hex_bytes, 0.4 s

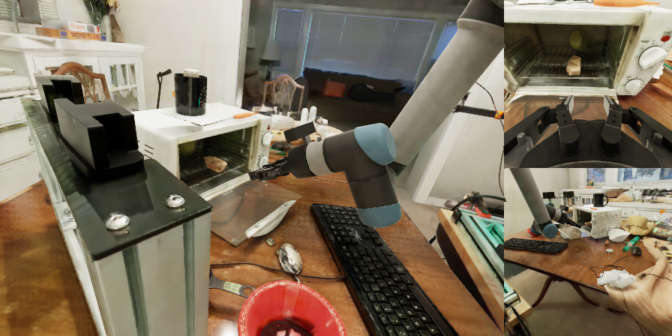R 55 282 563, -66 54 52, 62 0 78, 52. Camera 378, 5 44 90, 99 -11 0

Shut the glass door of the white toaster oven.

5B093F4A68007997F962C
